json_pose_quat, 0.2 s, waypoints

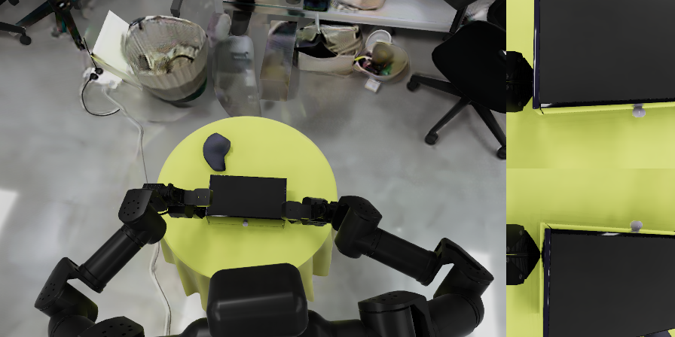R 421 -148 25, 30 37 -88, 95 -16 26, 0. L 467 128 25, 20 -33 -93, -95 16 -26, 0. Camera -34 -4 1240, 46 -3 -89, -10 -99 -2
{"right": {"position": [0.421, -0.148, 0.025], "rotation": [0.037, -0.721, -0.648, -0.242], "gripper": 0.000}, "left": {"position": [0.467, 0.128, 0.025], "rotation": [0.028, 0.620, -0.761, 0.191], "gripper": 0.000}}

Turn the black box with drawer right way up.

{"right": {"position": [0.415, -0.124, 0.044], "rotation": [0.055, -0.707, -0.657, -0.257]}, "left": {"position": [0.451, 0.103, 0.041], "rotation": [0.048, 0.600, -0.773, 0.201]}}
